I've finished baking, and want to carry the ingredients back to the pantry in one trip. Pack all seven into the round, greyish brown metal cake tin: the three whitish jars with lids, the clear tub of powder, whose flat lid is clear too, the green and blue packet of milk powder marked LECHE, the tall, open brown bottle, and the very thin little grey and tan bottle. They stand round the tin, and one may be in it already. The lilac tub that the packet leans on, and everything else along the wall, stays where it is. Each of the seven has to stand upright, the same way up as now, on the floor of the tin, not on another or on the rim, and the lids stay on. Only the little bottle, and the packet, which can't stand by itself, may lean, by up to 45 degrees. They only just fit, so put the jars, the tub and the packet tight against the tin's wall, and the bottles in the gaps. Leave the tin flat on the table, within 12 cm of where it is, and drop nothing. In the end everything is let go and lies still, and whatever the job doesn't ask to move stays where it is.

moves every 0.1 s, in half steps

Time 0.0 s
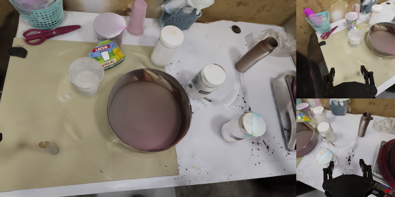C565 R654608285462557573590503544072e650601170 L441611271525558577595502468073e459602156

R480504505503496501500 L503504505504506498500
R463508512503492501500 L506506512507510496500
R428514521506482504500e504490496 L512514523513518491500
R403518529509476504500e511488499 L515518530520526490500e476480505
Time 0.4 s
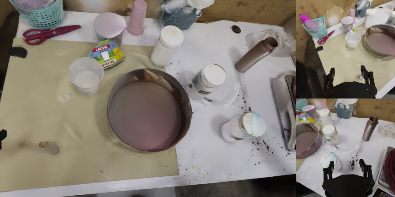C565 R647609288457554572587502550072e650601170 L442612274532553578592502461073e458603157

R383528530506472504495 L515524535519528488495e462470510
R373528533506470504495 L514534533512528489495
R370526535506470504495 L516532537512528487495
R370524536505470502500 L517526538511526490500
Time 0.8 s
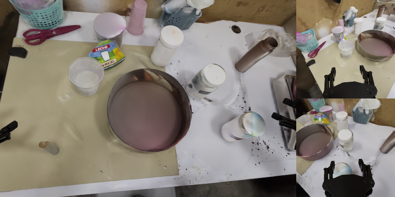C565 R621616296441550564574502567067e655603177 L446617282554539575581501441067e449599163

R370522536505470502500 L518526540509526491500e444468544
R370522535504468503500 L518524540507526492500e439458547
R371524534503468501495e553500596 L515536535502524495495
R375524536503470501495e549496610 L516530537504522494495
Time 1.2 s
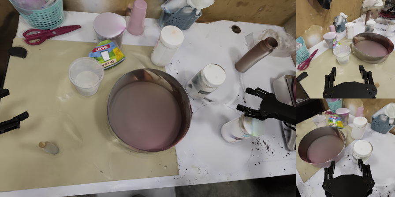C565 R595621303429548551559501581064e664604194 L450621290569531566569501428064e439594174

R374526535502470499494 L517526538504522494495
R374524535502470499500 L517526538503520496500e450454570
R375522536503470496500 L515528539500518500500e450440570
R377520540502470495500 L515536535494516505500
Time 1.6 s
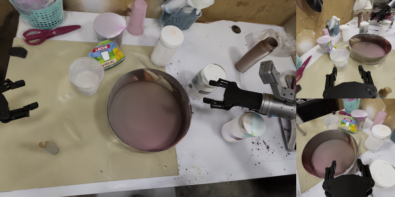C565 R570627310421549536541500591060e666606219 L454626298578528556558501419061e430586187

R377520540501470493495 L515532537493514508495
R374516539499470494495 L515528539494512510495
R372516540499470494495 L515528537493512513495
R373518542501470493500 L514528536493512513500e499522552
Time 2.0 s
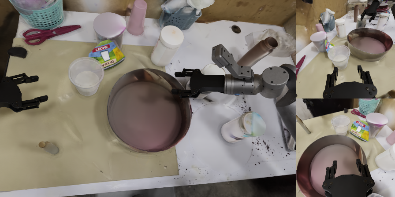C565 R546632317418554518521500598055e652612246 L457633304580537547551500414055e426580201

R374520539500470491500 L515520542495510512500
R374518539500472491500 L521512550497510508500
R374518539500472491495 L520512548496510511495
R376522538499470489495 L519514546495508512495
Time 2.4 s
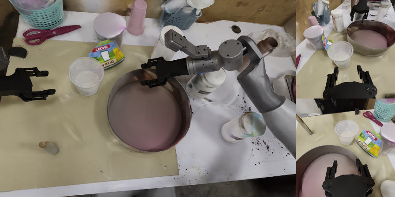C565 R521637324420559501501500600052e630609267 L460638312579547539544500410052e428590210

R385520538500474487495 L517512543496506513495e508512547
R393518536501476488500 L517514538494504514500e505502545
R421512526500482491500 L510512529495502512500
R448510517501488493500 L510506520497502508500
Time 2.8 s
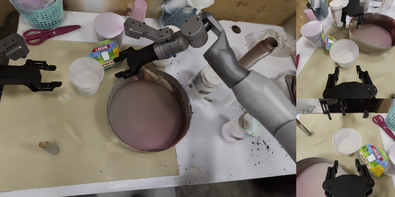C565 R502641330425565489485500599049e608600278 L462641319576555535542500409049e430592217

R479506511502496495500 L505504509
R493502504 L504500503
hold
hold
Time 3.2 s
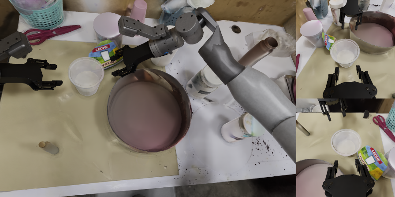C565 R501641331426566488484500599049e603598279 L463641319575556535542500409049e430593219

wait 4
R493518499 L504518504
R488536499 L510536506
R485552497 L515554508
R482560496 L516560510
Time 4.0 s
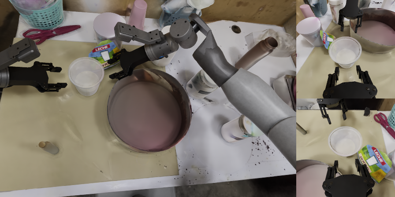C565 R498649331426566489485500599049e600598279 L465649321575556535541501409049e431595220

R477540494 L521540510
R473518491498498501500e477488503 L523516511499500498500e502496513
R475500490500496504495e487486505 L524500508501502497495e496488511
R482494491501496502495 L521498503501504497495
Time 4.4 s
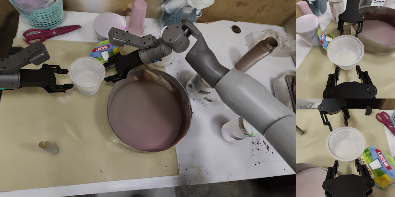C565 R495652331426566488484500599046e596597279 L469652323575556535542500409046e432596222

R484494486499496503494 L518496500503504496494
R483494484499496503494 L517496498503504496494
R483494484499496503495 L517496498501504497495
R483494484499496503495 L517496498
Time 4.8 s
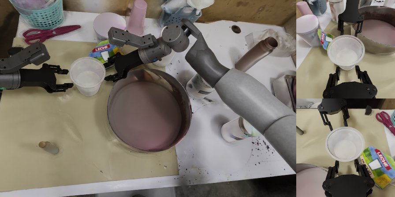C565 R495652331426566488484500599044e596597279 L468652323575556535541501409044e432596223

R483494484499496503507 L517496498
R485494483 L517496498500502496507
R485494483 L517496498
R485494483 L517496498
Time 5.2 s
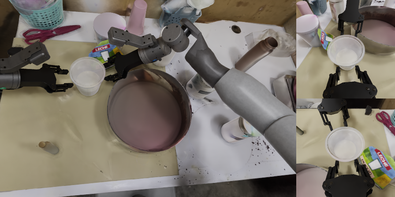C565 R495652331426566488484500599044e596597279 L468652323575556535542500409043e432596223

R485494483 L517496498
R483494484 L517496498
R484494486 L517496498
R486494485 L517496498
R485494483 L517496498
R485494483 L517496498
R485478483 L515478499503504496500
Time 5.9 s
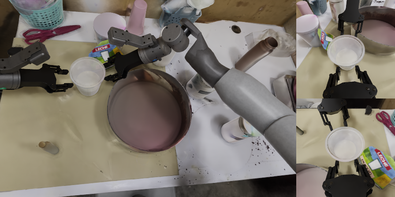C565 R495652331426566488484500599043e596597279 L469652323575556535542500409043e432596223

R485460483500498504500 L513460498501506497500
R482424482500500504500 L508426498501508497500
R479396486 L507400501503508496500
R490380480501500506500 L517386498505508497500
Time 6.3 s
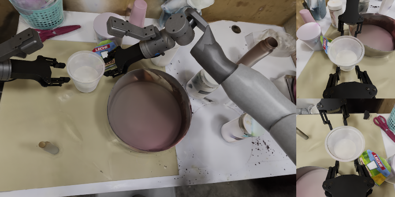C565 R495640330427567490487501599043e601595280 L468639322577556532539499408043e430592222

R506378472501502506500 L529386492504510498500
R537402454503504505500 L561410474504514498500
R561424442503506505500 L585430464504514498500e485462479
R579458431501506506500e612530473 L603464450501516497500e486470478
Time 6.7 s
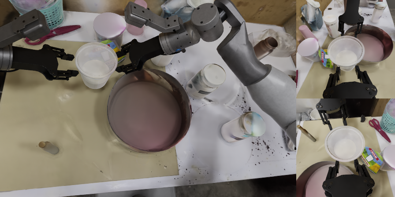C565 R506624323426567496494500600042e617597279 L479623318578555528534500406043e428585219

R586478427501504506500e611534457 L610484447501516497500
R593490426500504504500 L615496444499516498500
R590490425500506504500 L612498443499516498500
R591490427500506504500 L612496443501516497500
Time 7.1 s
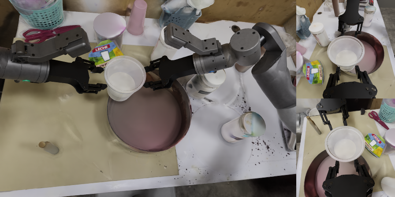C565 R523623313425566501501500600042e637602270 L496622310580556523527500404042e427583216

R591490427499506503500 L612496441499516498500
R592492429499506503500 L613496440499516498500
R594494430500508504500 L614496442500516496500
R587496433499508503500 L609496445500516496500
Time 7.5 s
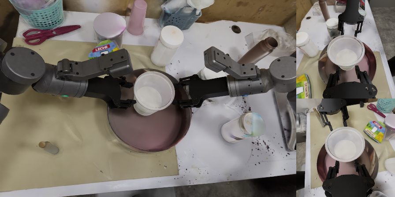C565 R546623300425566507509501600042e657603252 L518623299581556515518500402042e428586218

R581496439501506502500 L602496448501514497500
R557494453 L579492460501512497500
R537494463499500503500 L557492467500510496500e514532515
R513494478 L533492481500506496500e510524506
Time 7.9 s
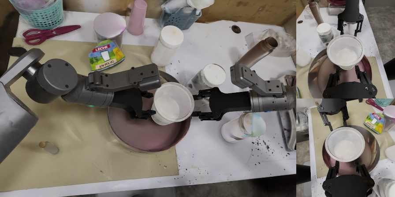C565 R558623294425566510513501599042e668598239 L530623294582556511514500401042e430591221

R499494485 L520492486500504496500
R493494490 L512492489
R491492491 L511492490
R491492491 L511492490
R491492491 L511492490
R490492489 L511492490
R490492489 L511492490
R490492489 L511494490
R490492489 L511494490
R490492489 L511492490
R490492489 L511492490
R490492489 L511494490
R491512491 L511512490
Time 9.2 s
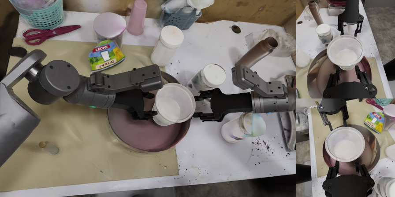C565 R558623293425566510514500599042e668598238 L531623294582556511514501401042e430592221

R489530492 L512532492
R489560488 L512562489
R487578487 L512580487
R479574468 L503576470496504496500
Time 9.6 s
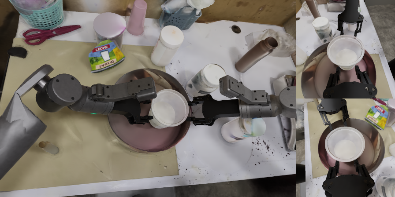C565 R558634294426566510513499599042e668600235 L531634294582556512513501401042e431595220

R472560454 L495562455497504495500
R464542442498498505500 L490544445
R461528437498496505500e493524468 L487536439e485478454
R463522440501496506500 L489530443e488480459
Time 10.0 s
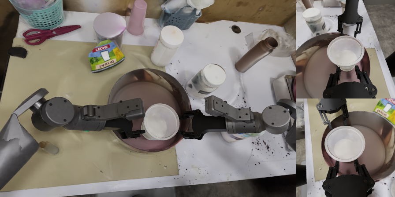C565 R554647285426567511514500599042e667604229 L527646285583555511513501401042e429592212

R467520447501496506500 L492530448
R475516463499496507500 L500524464
R480512479498496505500 L506520481
R491504491500498504514 L504510494499500498514
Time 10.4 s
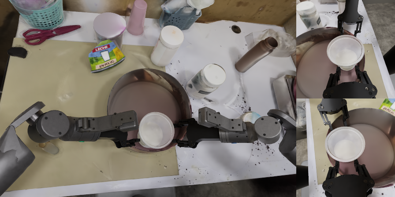C565 R552651280425566510514500599044e667606226 L524651281582556511513501401043e428590209

R497502495501500502505 L500504496500498500506
R506502495 L496502496
R512504496497500499500 L489502496
R508502498 L490502498
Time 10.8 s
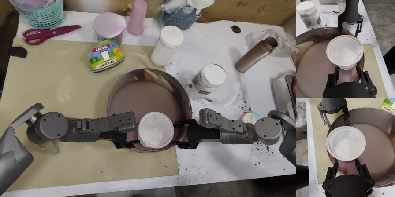C565 R553652280425566510514500599048e667605226 L524652280583555511513501401048e428589208

L493504499
hold
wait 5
R510486497 L490486498
R521474496 L481474498
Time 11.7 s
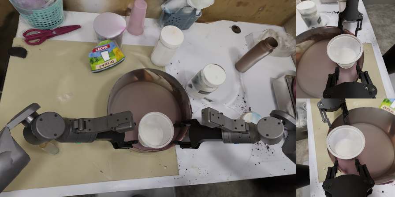C565 R554650280425566510514501599048e668603226 L522650280583555511513500401048e427587208

R517450498 L484452499
R507432501 L496436500
R514422522503502501500 L514436515
R523422542505504502500 L527446527500504500500
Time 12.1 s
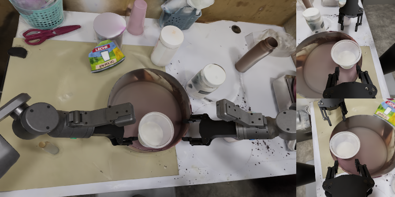C565 R557639280425565509514502599048e671599226 L521641281582556511514500401048e426581207

R543428568506508504500 L550452546502506495500
R554432580505510506500 L564460564504504494500
R570454594506514508500e509482495 L581470576504504494500
R576470596505514509500e506492490 L588478581504506494500e571594601
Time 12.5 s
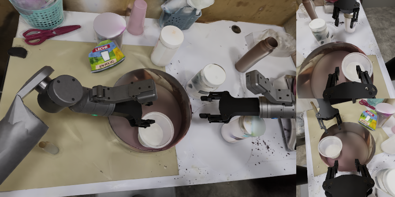C565 R567626295422561516520499598048e673594227 L532634292583554509511500401048e432597219

R581488589503516510500 L593484585501508493500e581578607
R582494586503516510500 L595486586500508491500
R584502574502516508505 L593490585501506493505
R584502568503516510505 L592494584501506493505
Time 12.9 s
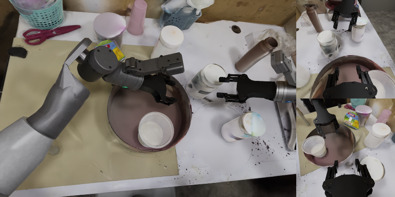C565 R585624313420554527531499595050e675592225 L552632311587550505505500400050e451609242

R584510556503516510505 L592496584502508495505
R585518549503516510500 L592496584502508495500
R578530539502514508500e493520486 L584496576500506496500
R571536534501512506500e488528490 L575498569500504496500
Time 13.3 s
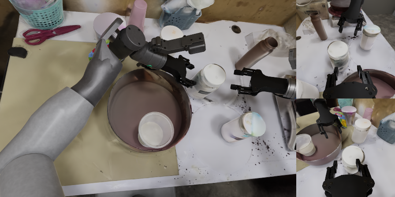C565 R601628323420548535540499592053e675593222 L569632327589546501501500400054e467609258

R548532523499510507500 L555496551
R533526517500508504500 L540496534499504498500
R514516506 L520498517
R504506500 L509500504
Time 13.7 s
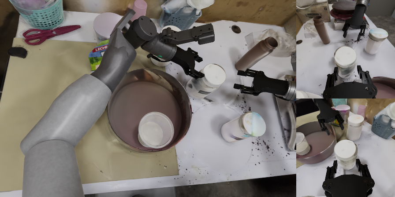C565 R607632325420546539544500590053e673596221 L575632333589545499499500400054e476606264

R499502498
hold
hold
R492516502 L508516498
R487532505 L514532497
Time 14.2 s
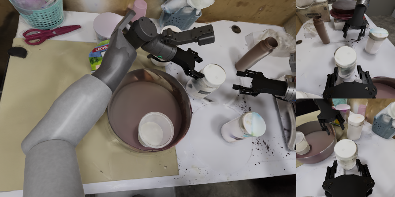C565 R606634325420546539544500590053e673597221 L576633333589545499499500400054e477606264

R482550509 L519550497
R481558512 L520560499
R477538512 L525542496
R474514511501500502500 L529518494
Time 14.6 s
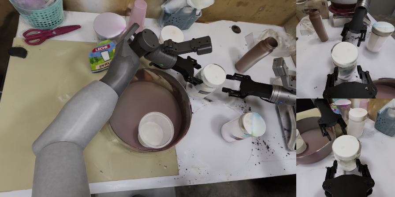C565 R602642327420546539544500590053e670602223 L580642333589545499499500400054e480609264

R479498506502498504495 L528500493501502497495
R479498499500496504495 L523496488501504497495
R479478495499494503495 L521478485499504498495e495488507
R480460492499494503500 L520458483e488486508
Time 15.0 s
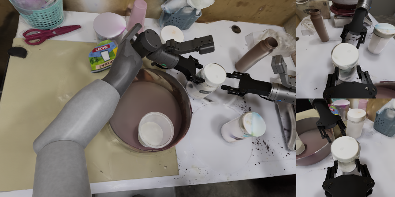C565 R602641329420547539544500590050e669602225 L581641333589546500501499400050e480608264

R480418492502490504500 L517418480502502499500
R481388494503488505500 L520388481503498496500
R467376488504484504500e509478522 L503376470504494496500
R451380478504478503500e506482529 L485380458502490495500
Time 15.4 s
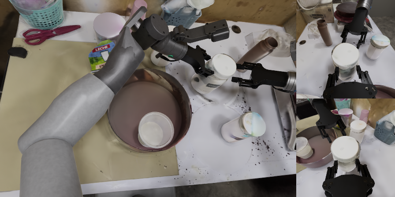C565 R600623328418546533538501592050e671598228 L579623331588547506508499400049e473606263

R420408462504472503500 L457408437502484495500
R400434448504468503500 L433436422503480496500
R384466435502464504500 L418470409501480497500
R382480434502464504500 L415484408503478496500e431550387
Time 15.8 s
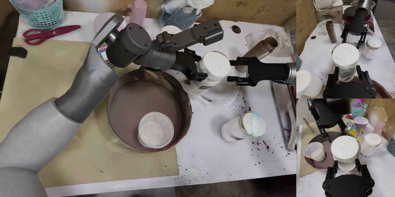C565 R583614320413547518521500598050e670598235 L562613319586546523526500403049e458611249

R384490435500466504500 L418494414501478497500e442544381
R391488439500466504500e476512546 L424494417500478496500
R414488449500474504500e483502538 L448494437500486496500
R437488460502480504500 L467496452501492497500
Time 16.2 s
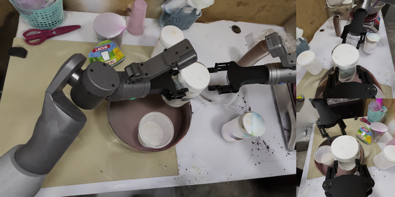C565 R568614312412547504505501600050e666600241 L548613308582545535540500408049e449616230

R460488473500488504500 L490494471
R477488480500492504500 L504496482
R483488484500494504500 L512496487
R483488484500494504500 L513494487
R483488484500494504500 L513494487
R483488484500494504500 L513494487
R483488484500494504500 L513494487
R485488483500494504500 L513494487
R485490483500494504500 L513494487
R483490484500494504500 L513494487
R483488484500494504500 L513494487
R483488484500494504500 L513494487
R483488484500494504500 L513494487
R484502481500494504500 L512512485
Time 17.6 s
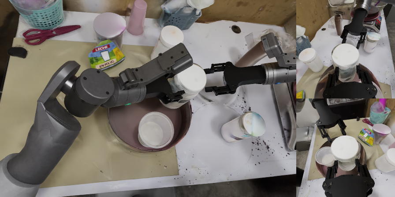C565 R565614310412547502502501600050e665600243 L545613306581545538542501409049e447616225

R483516480500494504500 L514530484498504496500
R483546480500494504500 L514558484
R482564482500494504500 L514574484
R486570473498494505500e502508481 L519578475496504497500
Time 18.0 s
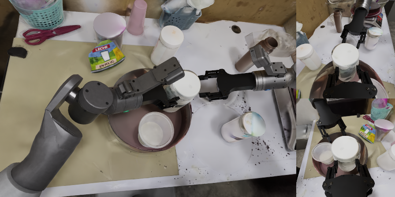C565 R566625310412547502502500600050e665602240 L545625306581545538543501410049e447617219

R491564464498494505500e507504478 L525572469498504496500
R499550453498494505500 L533558459498506496500
R502540450498494505500 L535546453498506496500
R501530453498494505500 L534534456498504496500
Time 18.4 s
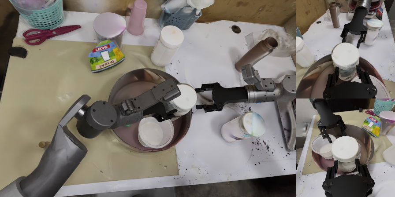C565 R569637305412547502502500600050e667602235 L548637301580546538542501409049e447619213

R497526459498496505500 L530530462500504496500
R489516470498496505500 L525520474500504496500
R485510479500494504500 L519514484497504495500
R488502490502496504506 L509506491498502496507
